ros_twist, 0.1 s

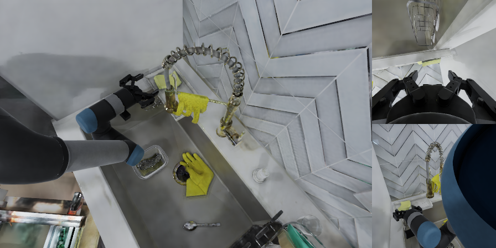R 789 183 67, 98 -3 -22, 7 98 19, 85. Camera 487 -257 727, 35 28 -89, 64 -77 0

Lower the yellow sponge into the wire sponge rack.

twist: {linear: {x: 0.000, y: 0.000, z: 0.000}, angular: {x: 0.00, y: 0.00, z: 0.00}}
gripper: {position: 0.085}
